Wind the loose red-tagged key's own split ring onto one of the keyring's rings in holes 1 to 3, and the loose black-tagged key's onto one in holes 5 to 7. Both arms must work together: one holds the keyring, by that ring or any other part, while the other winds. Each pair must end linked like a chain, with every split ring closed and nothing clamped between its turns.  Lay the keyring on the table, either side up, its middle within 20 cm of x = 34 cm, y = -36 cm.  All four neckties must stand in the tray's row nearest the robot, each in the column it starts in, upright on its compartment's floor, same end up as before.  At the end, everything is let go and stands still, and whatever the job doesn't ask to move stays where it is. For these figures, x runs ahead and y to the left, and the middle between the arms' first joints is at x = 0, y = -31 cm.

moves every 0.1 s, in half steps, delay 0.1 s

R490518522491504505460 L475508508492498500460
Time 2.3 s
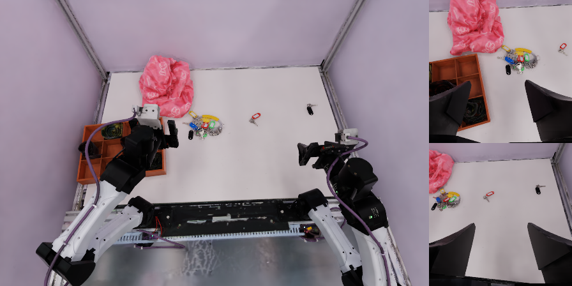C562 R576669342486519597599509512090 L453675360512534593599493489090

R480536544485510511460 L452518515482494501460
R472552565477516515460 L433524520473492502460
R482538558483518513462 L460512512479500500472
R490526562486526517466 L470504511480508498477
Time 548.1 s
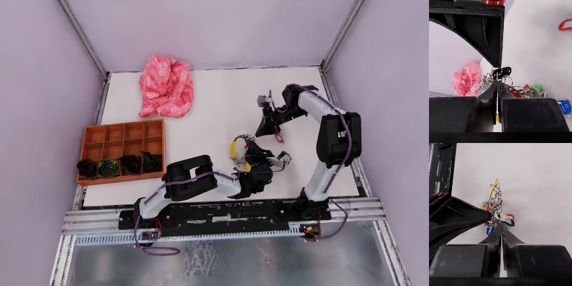C562 R537707370413546482497530595003 L537709363522506597557580482002

R501498518512512484498 L481526508487496483499
R501498518512512484498 L480526508487496483499
R501500518513510488498 L482528510489496491499
R501500516514506491498 L482530510490496501499
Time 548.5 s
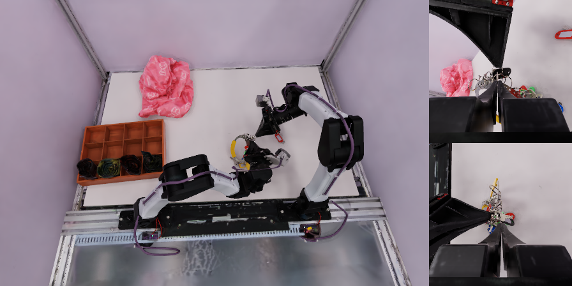C562 R537707369415551485502532595003 L536708363523507597568571479002

R501502518515504493498 L482532510492496507499
R501502516515502495498 L482532510493496512499
R501502516515502495498 L482530510494496514499
R501502516515502495498 L482530510494496514499
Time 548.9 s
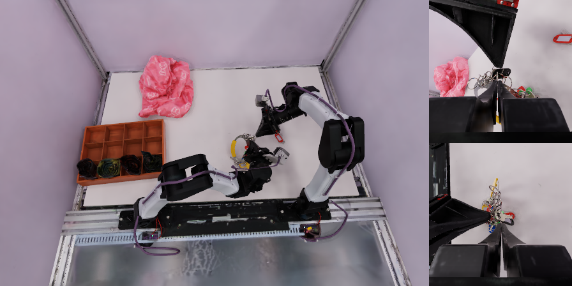C562 R537707369416553486504532595003 L537708363523507597570568479002

R501502516513502496498 L482530510495498516499
R501502516510500499498 L482530510495498516499
R501502516508500500498 L481530508495498516499
R501502516508500500498 L481530508495498516499
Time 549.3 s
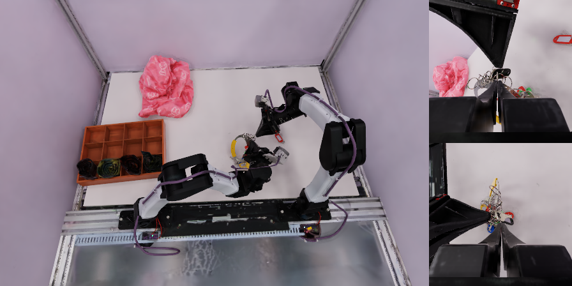C562 R537707370417554487505530595003 L537708364523507597571568479002

R501502516508500500498 L481530508495498516499
R500502515508500500498 L481530508495498516499
R500502515508500500498 L481530508495498518499
R500500515508500500498 L481530506495496518499
R500500515508500500498 L481530506495496518499
R500500515508500500498 L481530506495496518499
R500500515508500500498 L481530506495496518499
R500500515508500500498 L481530506495496518499
R500500515508500500498 L483530505495496518499
R500500513509500501498 L483530505495496516499
R500500513509500501498 L483530505495496516499
R500500513509500501498 L483530505495496518499
R502500512508500500498 L483530505495498518499
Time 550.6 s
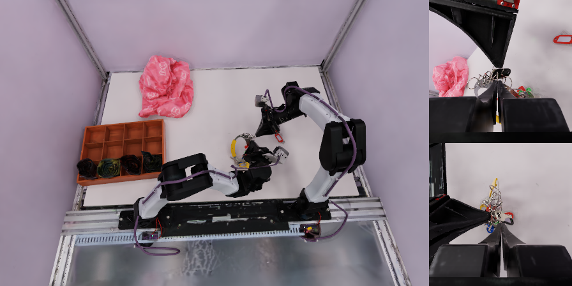C562 R537707370417554488505530595003 L536709364523507597571567478002

R502500512508500500498 L483530505495496518499
R500500513508502493498 L483530505492498509499
R495498512508504485498 L481528506490498501499
R493498511508508479498 L481528506488498495499
R492498509509510476498 L483528505487498491499
R494498508509510474498 L485528507486500490499
